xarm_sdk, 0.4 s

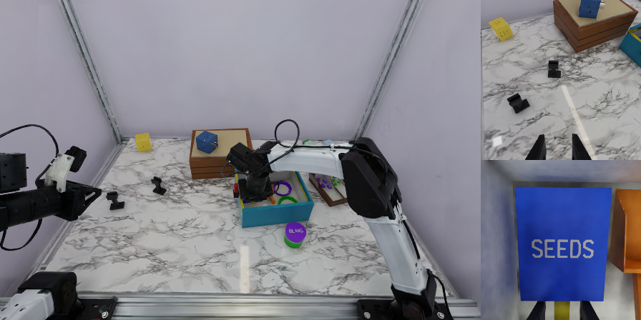R 336 -51 51, 28 3 -96, 14 -99 1, 26. L 195 351 236, 78 -27 -56, -33 -94 -1, 23. Camera -180 1 658, 76 -1 -64, 0 -100 1
right.set_servo_cartesian([336.2, -50.5, 50.8, 179.5, -16.5, 8.5])
right.set_gripper_position(229)
left.set_servo_cartesian([195.4, 351.2, 236.2, -179.3, -55.6, -20.1])
left.set_gripper_position(209)

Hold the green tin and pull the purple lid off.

right.set_servo_cartesian([317.1, -66.0, 115.4, 180.7, -23.3, 6.5])
right.set_gripper_position(602)
left.set_servo_cartesian([195.4, 351.1, 236.5, -179.3, -55.7, -20.2])
left.set_gripper_position(214)
